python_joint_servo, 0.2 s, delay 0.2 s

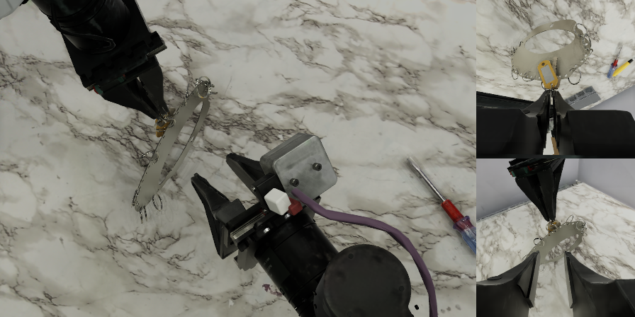R joints 47 98 52 45 -11 2, 328 89 203, 54 84 -2, 84 -54 -5, 31. L joints -10 115 117 -82 13 -56, 380 183 191, 14 -23 -96, 70 -66 26, 2. Camera 134 -4 755, 36 14 -92, 37 -93 0
right.servo_j([0.818, 1.708, 0.906, 0.788, -0.200, 0.027])
right.gripper.move(0.031)
left.servo_j([-0.166, 2.002, 2.036, -1.424, 0.224, -0.977])
left.gripper.move(0.002)

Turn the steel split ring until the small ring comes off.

right.servo_j([0.859, 1.786, 0.937, 0.847, -0.135, 0.000])
right.gripper.move(0.032)
left.servo_j([-0.131, 1.944, 1.986, -1.428, 0.287, -1.048])
left.gripper.move(0.000)
